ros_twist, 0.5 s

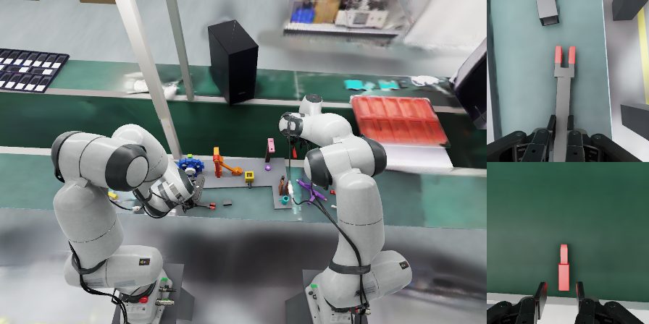R 682 -270 50, 0 0 -100, 6 -100 0, 38. L 356 222 18, -2 -25 -97, -100 9 0, 16. Camera -132 6 1185, 53 0 -85, 4 -100 2

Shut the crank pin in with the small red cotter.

right_twist: {linear: {x: 0.003, y: 0.000, z: -0.033}, angular: {x: 0.00, y: 0.00, z: 0.00}}
right_gripper: {position: 0.038}
left_twist: {linear: {x: -0.001, y: 0.001, z: 0.036}, angular: {x: 0.00, y: 0.01, z: -0.01}}
left_gripper: {position: 0.000}
